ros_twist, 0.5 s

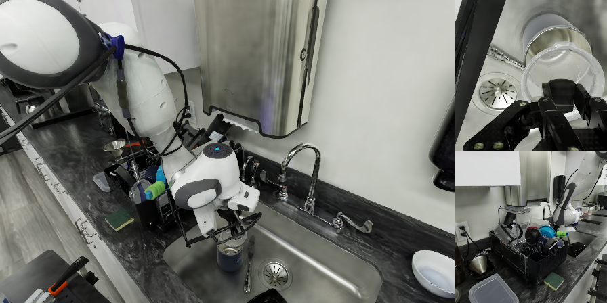R 528 -198 7, 18 -3 -98, 60 80 8, 30. Camera 77 -467 618, 73 47 -50, 53 -85 -3

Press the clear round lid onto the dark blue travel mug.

twist: {linear: {x: -0.001, y: 0.006, z: -0.038}, angular: {x: 0.00, y: 0.01, z: 0.00}}
gripper: {position: 0.000}
